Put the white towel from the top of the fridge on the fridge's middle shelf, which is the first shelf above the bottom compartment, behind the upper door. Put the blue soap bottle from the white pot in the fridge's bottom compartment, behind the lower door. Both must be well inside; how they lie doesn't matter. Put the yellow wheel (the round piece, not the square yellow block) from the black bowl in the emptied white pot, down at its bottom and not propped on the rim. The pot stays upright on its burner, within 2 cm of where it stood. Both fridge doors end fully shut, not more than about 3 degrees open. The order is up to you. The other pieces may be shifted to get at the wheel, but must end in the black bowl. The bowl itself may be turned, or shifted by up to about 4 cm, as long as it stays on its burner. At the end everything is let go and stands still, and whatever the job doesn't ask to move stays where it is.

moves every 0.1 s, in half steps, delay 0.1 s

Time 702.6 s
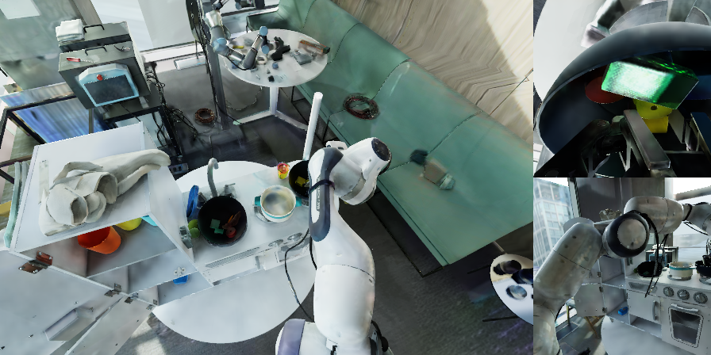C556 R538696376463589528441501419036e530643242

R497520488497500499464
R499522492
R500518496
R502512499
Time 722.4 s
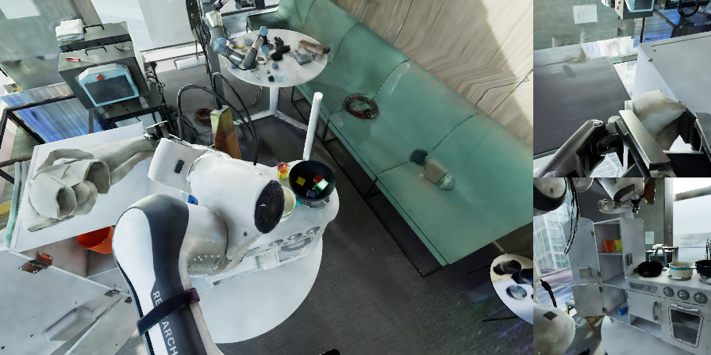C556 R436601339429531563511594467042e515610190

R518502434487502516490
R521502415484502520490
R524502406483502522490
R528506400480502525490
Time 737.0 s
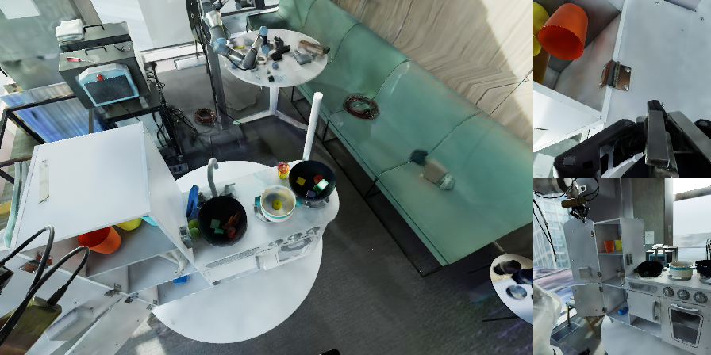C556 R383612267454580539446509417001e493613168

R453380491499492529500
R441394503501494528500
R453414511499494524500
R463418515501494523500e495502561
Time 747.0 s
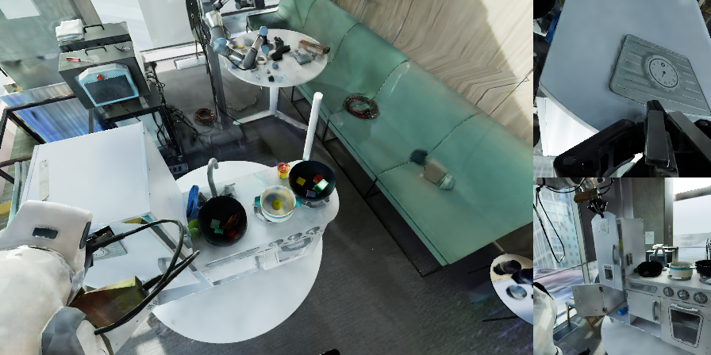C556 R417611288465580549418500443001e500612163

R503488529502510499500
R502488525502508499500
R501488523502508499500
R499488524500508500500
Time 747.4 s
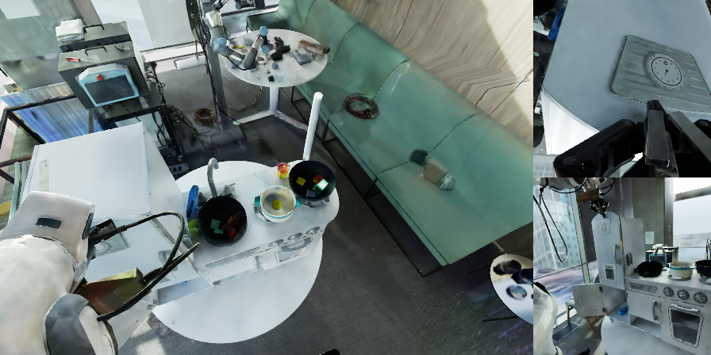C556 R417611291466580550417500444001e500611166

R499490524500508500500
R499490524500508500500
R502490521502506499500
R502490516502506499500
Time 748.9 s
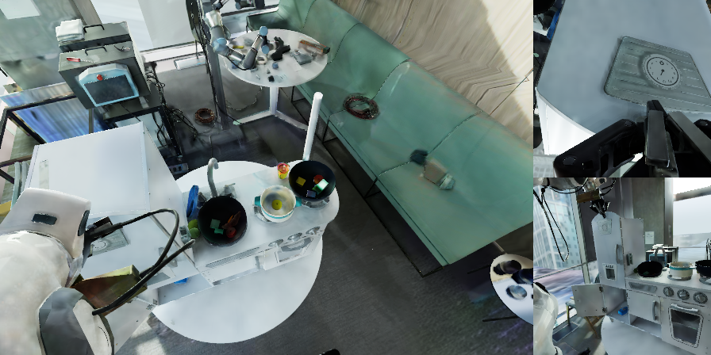C556 R415611290466580549418500443001e501611167

R494544422498486496500
R492554412498484496500
R500542433500490496500
R495550446500494496500
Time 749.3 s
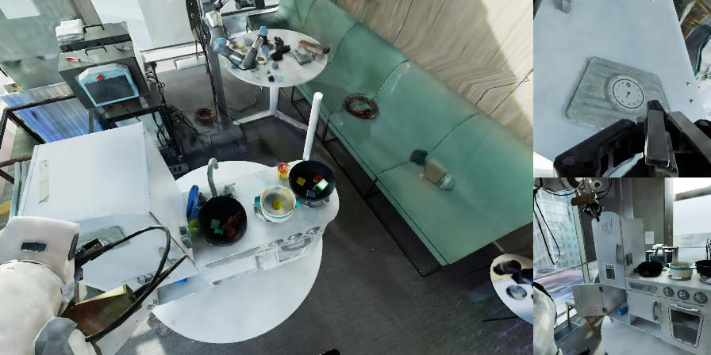C556 R411616280462582544423499436001e501612161

R484560457500498496500
R472574458498498496500
R478560468
R474562469498502496500
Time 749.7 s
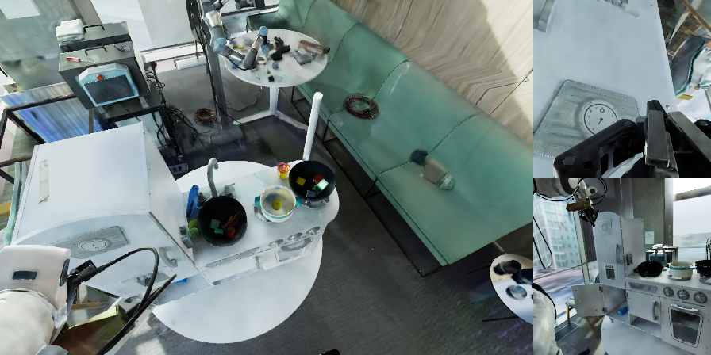C556 R407624274463583541426500433001e501613156

R469564472497506497500
R459572469495508498500
R471558477497508499500
R471560482497508497500e494504492
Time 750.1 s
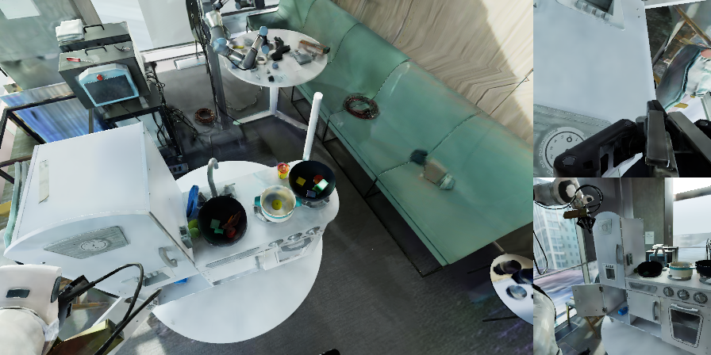C556 R401634269464585539426500433001e500614155

R472562484498508496500e492502497
R462572481498510494500
R471558488498508496500
R469560487498508494500
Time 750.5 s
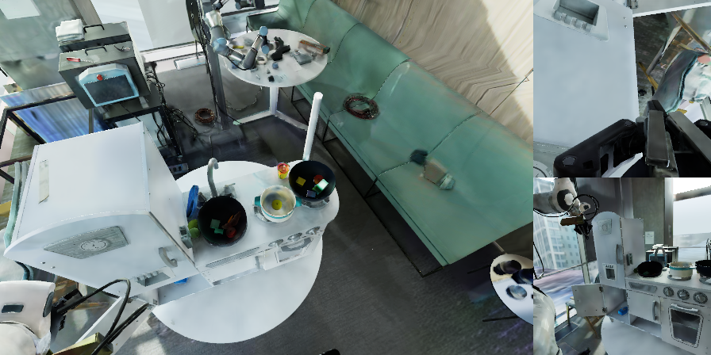C556 R394643265465586537425499433001e499614155

R469564489498508494500
R462572486498508494500
R471558493498508494500
R470560491498508494500
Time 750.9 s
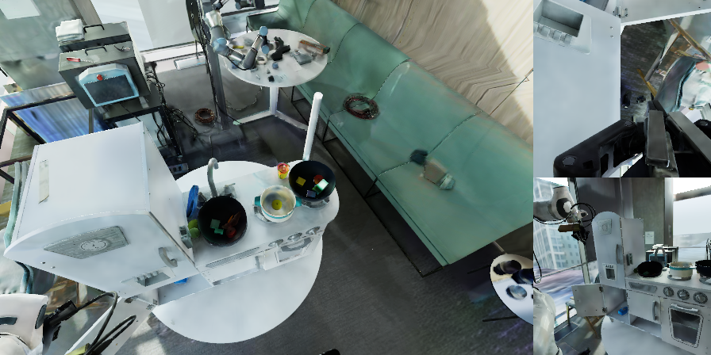C556 R388652261468588536425499434001e497614156

R466562490498508494500
R458572487496508495500
R468558491498508494500
R467560494498506494500
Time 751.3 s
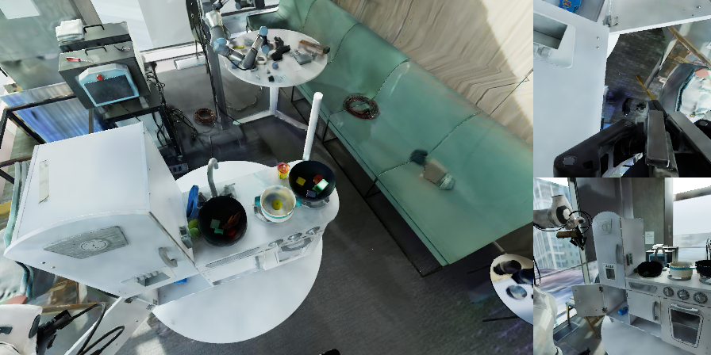C556 R382661258470589534424499435001e494615158

R464564496498504494500
R456572492496504495500
R465554495e486498538
R463554500497502497500e481500543
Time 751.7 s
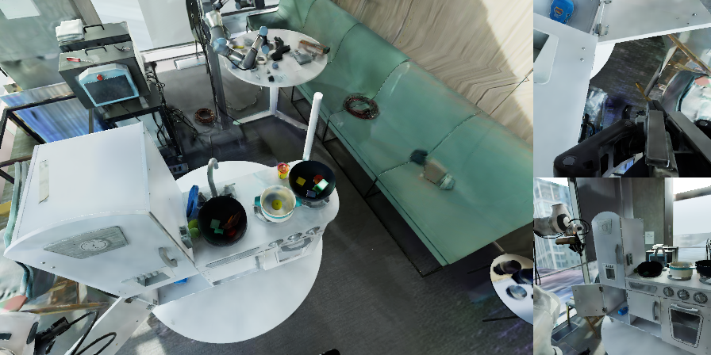C556 R376671256473590533423500436001e490615161

R460556502497498497500
R451566503494496496500
R466552506
R463554511497496497500
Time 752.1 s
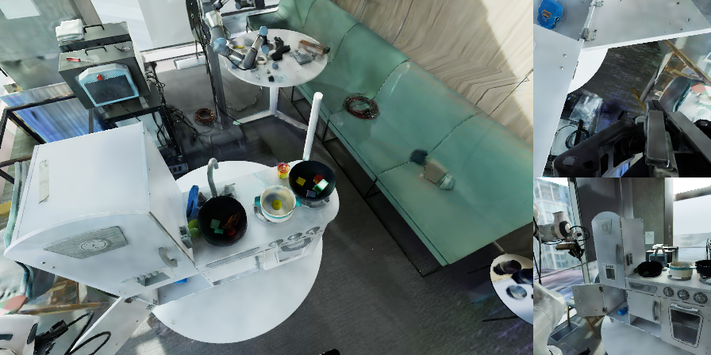C556 R369681255473591530425500434001e486616166

R460560512497492497500
R452574514496490495500
R464562517498492494500
R461568525501490493500
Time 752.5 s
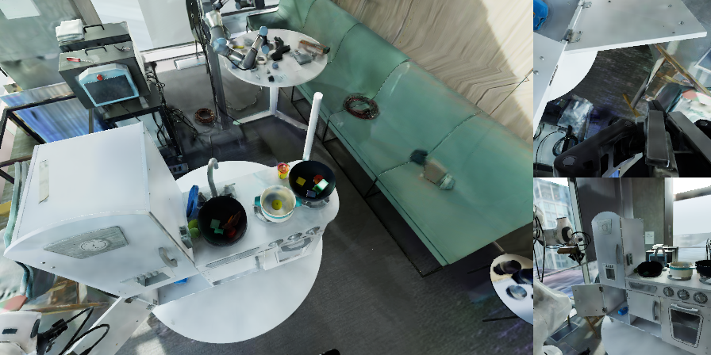C556 R363689255472593526428498431001e481618170

R456574529501486493500
R448584532501484493500
R459572532501488493500
R458576535501486493500
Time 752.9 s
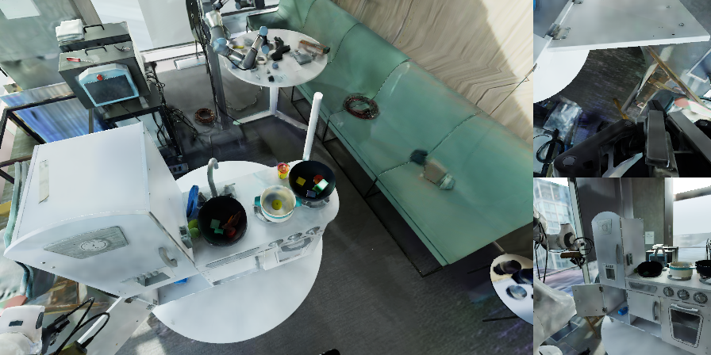C556 R357698257472593522433497426001e473623172

R454578534500484494500
R447586535500482494500
R457572533500486494500
R465580530500488494500
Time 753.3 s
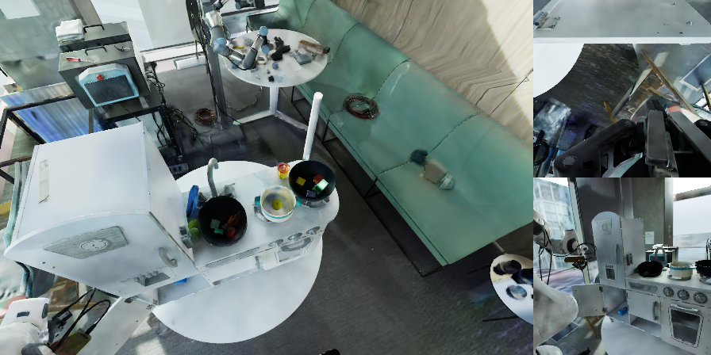C556 R352707260472594519439498421001e465629175

R466588523500490494500
R471592519500490496500
R478602515500492496500
R486608514
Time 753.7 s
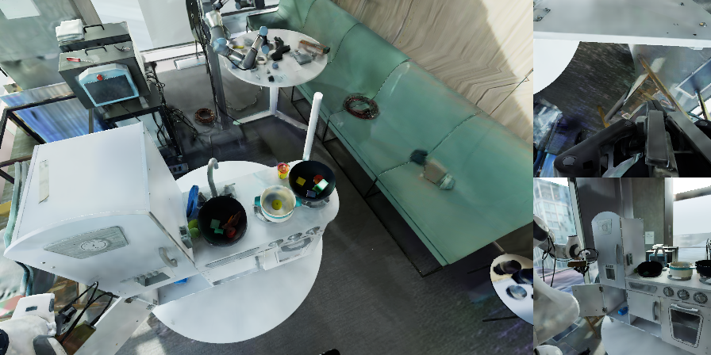C556 R348718262472595517443498418001e459635178

R492600512
R496598510
R499596509
R520574492
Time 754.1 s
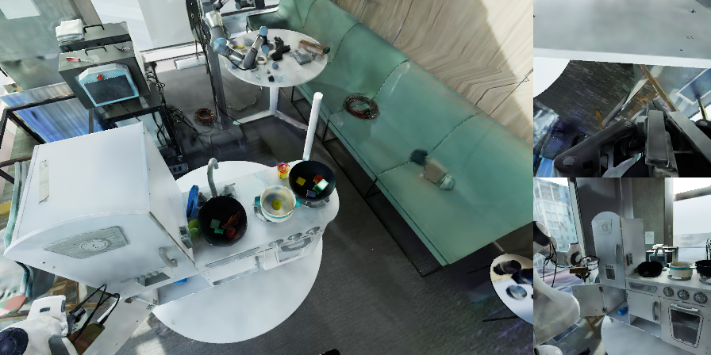C556 R346731263473595517444499417001e455640179

R545550477e505492470
R568530461500502500500e527466454
R586514447500506500500
R591508443498508501500
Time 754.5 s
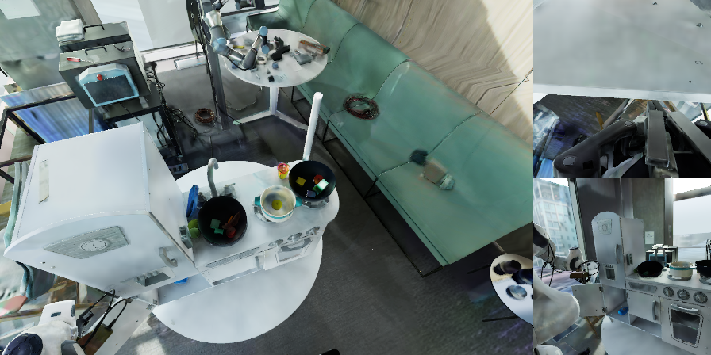C556 R349738261473594518444500417001e454641176

R601506441497512499500
R613506443496518500500
R616508446496522500500
R624510455496528500500
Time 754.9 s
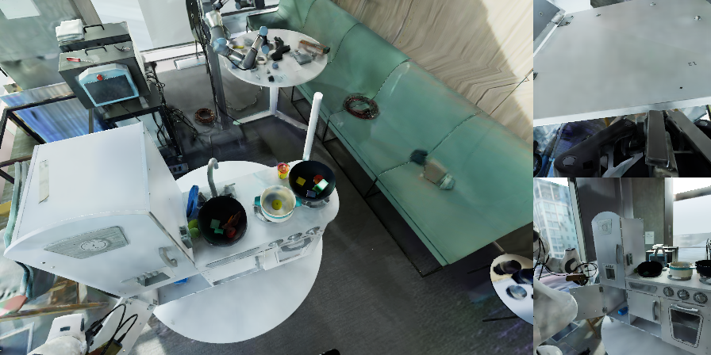C556 R360737254473594521440500420001e460634169

R628510464496532500500
R630510474496534500500
R629510488500534500500
R627510499503532503500
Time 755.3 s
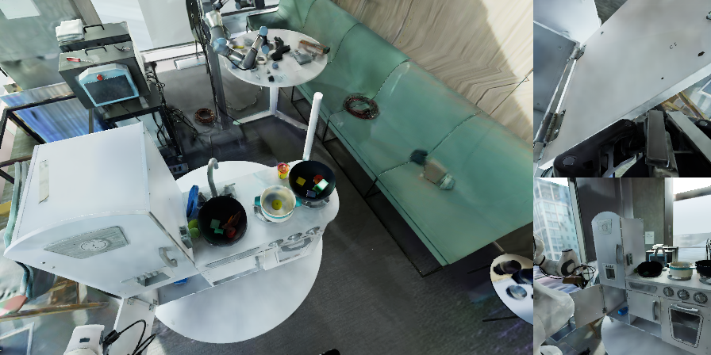C556 R374737250475594524429499430001e468628163

R624512507506530504500
R621512519509530505500
R616512530510532504500
R610510537513532505500
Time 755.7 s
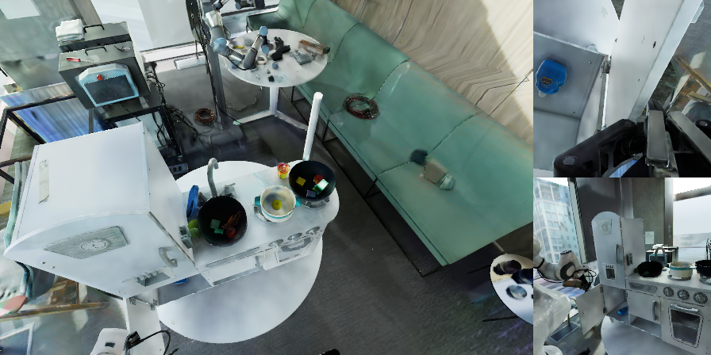C556 R389737253476592532419499441001e474624160

R601510551516532506500
R592508561516532506500
R587508568518534506500
R575504582520532507500
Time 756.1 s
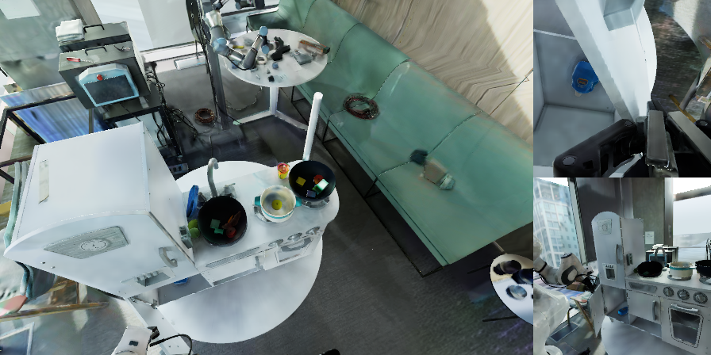C556 R401737260477588542412500453001e476623159

R565504594525530507500
R558506599526528506500
R546510600526526506500
R535510594526524505500
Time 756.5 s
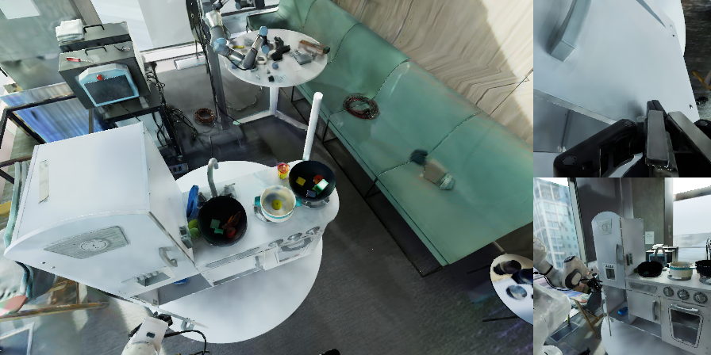C556 R408737272479582553407499464001e472625161

R521508582521520504500
R512506566519516503500
R506506556516514502500
R503506549513512501500
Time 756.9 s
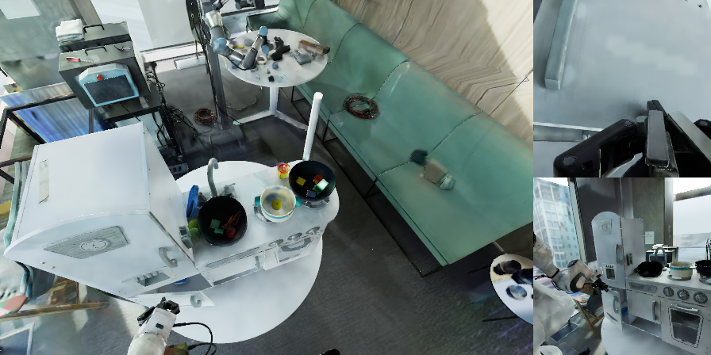C556 R411737282481576562404500471001e467628165

R503506544512510502500
R503506540512510502500
R505506533509508501500
R505506528506508500500
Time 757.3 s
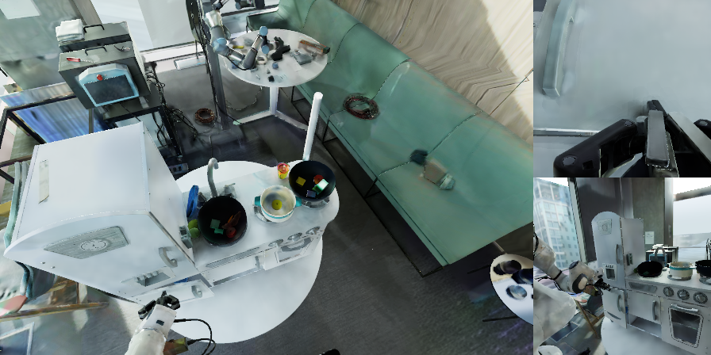C556 R411737287482573566403500474001e463631167

R505506524504506500500
R505508524504506500500
R505508524503506501500
R505506524
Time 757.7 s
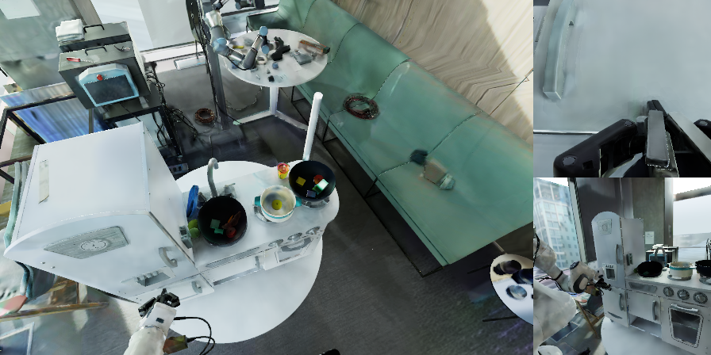C556 R410737289482572567403500475001e462632168

R504506524
R504506520
R505508517
R506508515
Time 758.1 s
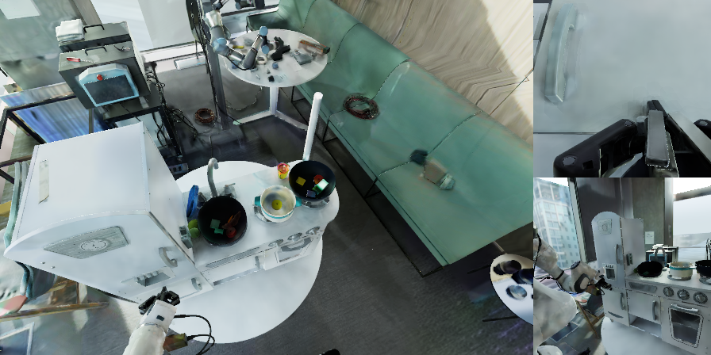C556 R410737290482572567403499475001e462633169

R507506517
R507506517
R507506517
R507504517
R506502515
R506500515
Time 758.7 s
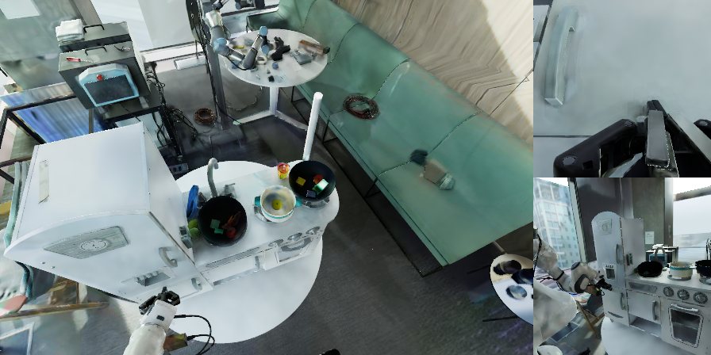C556 R410738290483572567403499476001e461633169

R506500515
R513480499504502498514
R521458483504502498506
R527426467504502498523
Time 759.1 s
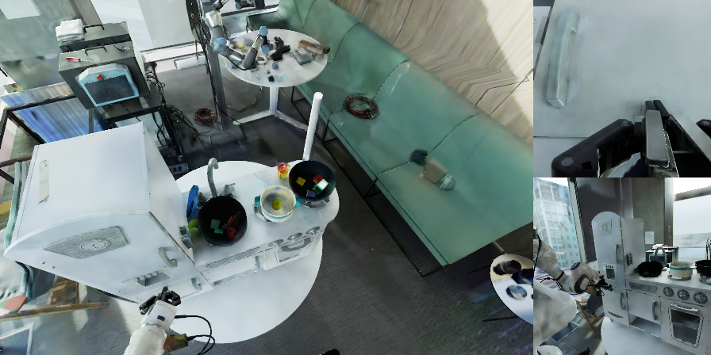C556 R411737290483572567403499476008e462633167

R529402449502500499516
R534394436499500498539
R539398432497498497529
R542420439494500496532e566494393
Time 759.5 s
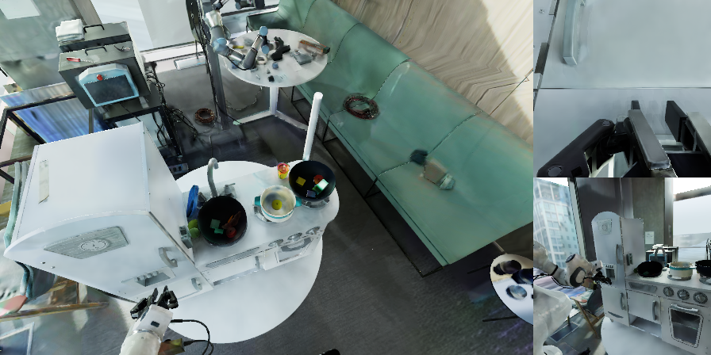C556 R412721286483570569403499477034e467631154

R544438449496500495522
R540472466495502493512
R538496476495502493500
R534514484494502492500
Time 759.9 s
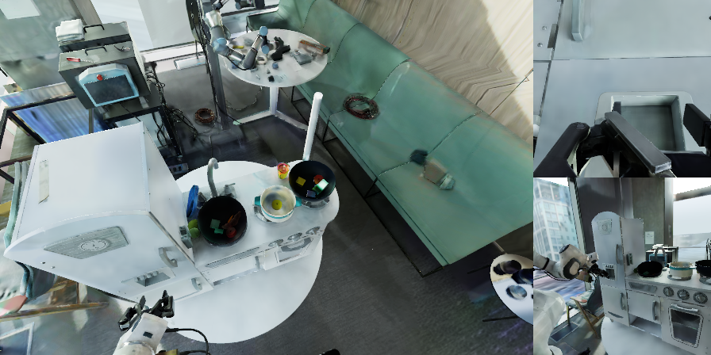C556 R414709281481569569403498476061e474631143

R531520487495502493500
R527520487493502494500
R524520486493502494500
R521516487494502496500
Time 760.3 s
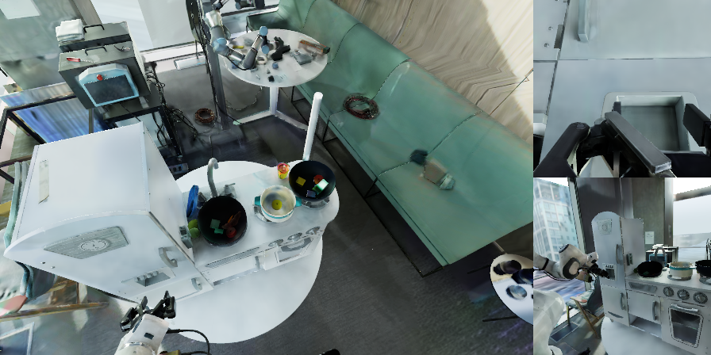C556 R416710281482570569403499476061e474631141

R513510490
R506506493
R501502497
hold
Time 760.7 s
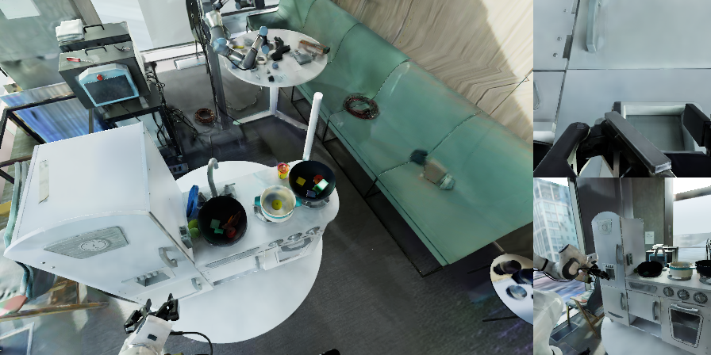C556 R418711279484572568403500477061e476631140

hold
hold
hold
hold
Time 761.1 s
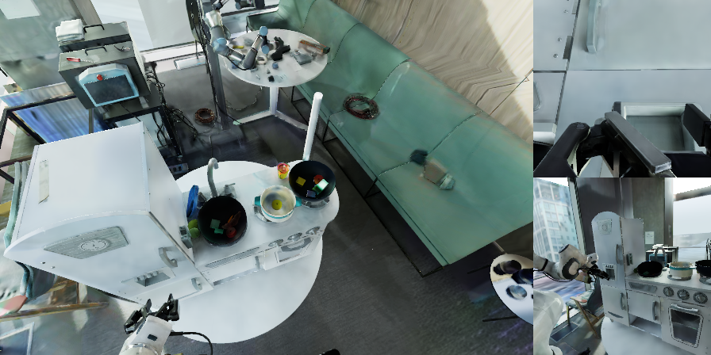C556 R418711279484572568403500477061e476631140

hold
hold
hold
hold
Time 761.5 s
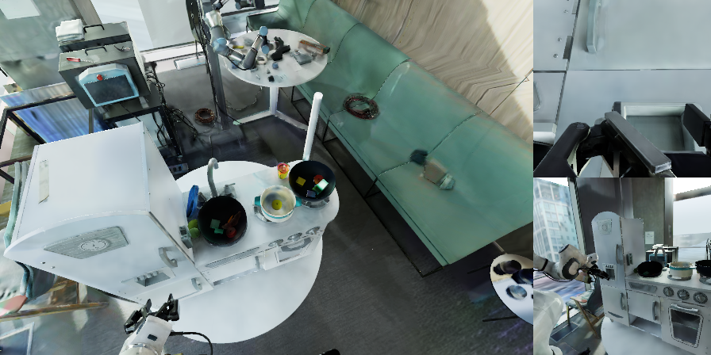C556 R418711279484572568403500477061e476631140

hold
hold
hold
hold
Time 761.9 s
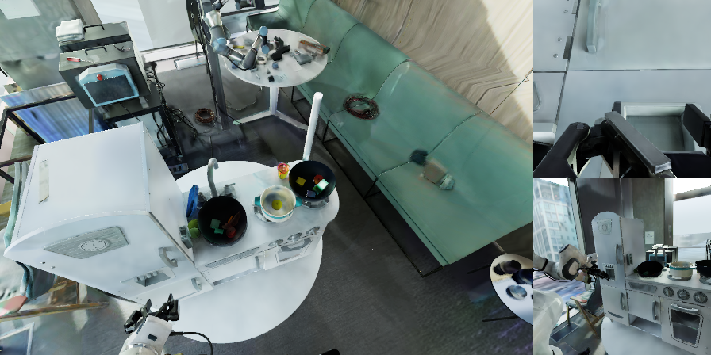C556 R418711279484572568403500477061e476631140

done
